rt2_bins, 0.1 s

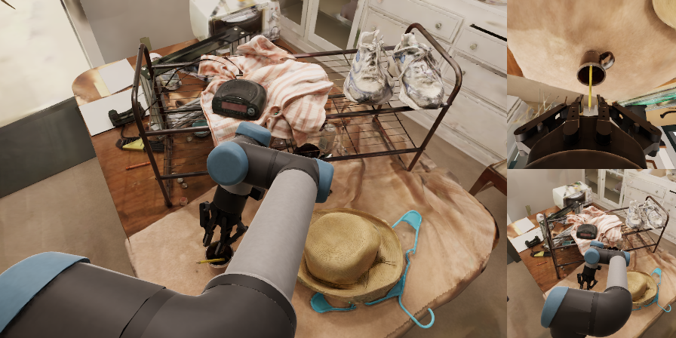R 409 279 154, -59 4 -81, -6 -100 0, 28. Camera 150 8 872, 54 33 -77, 52 -85 0

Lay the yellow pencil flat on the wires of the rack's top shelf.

0 125 128 124 128 128 127 171
